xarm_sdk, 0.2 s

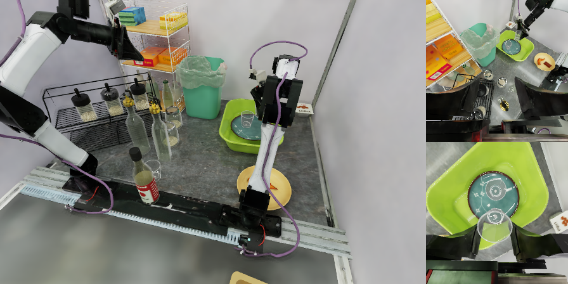R 470 -294 151, 33 45 -83, 85 -53 5, 63. L 311 170 412, 64 -69 -33, -73 -68 1, 83. Camera -359 -259 682, 72 17 -68, 23 -97 0
right.set_servo_cartesian([469.9, -294.0, 151.2, 176.6, -33.5, 59.8])
right.set_gripper_position(645)
left.set_servo_cartesian([310.7, 169.6, 412.3, 178.7, -70.6, -45.7])
left.set_gripper_position(845)

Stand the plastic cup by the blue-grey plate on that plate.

right.set_servo_cartesian([501.2, -302.2, 119.0, 178.3, -35.5, 59.3])
right.set_gripper_position(411)
left.set_servo_cartesian([310.8, 169.6, 412.2, 179.0, -70.7, -46.1])
left.set_gripper_position(849)
